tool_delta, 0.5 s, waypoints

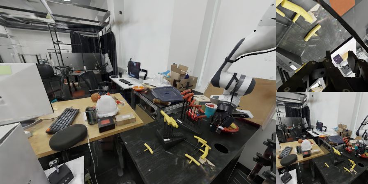R 426 392 439, -56 67 -48, 6 -54 -84, 35. Camera 569, 0 36 93, 100 -1 0

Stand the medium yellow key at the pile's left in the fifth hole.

R554445553512508424501
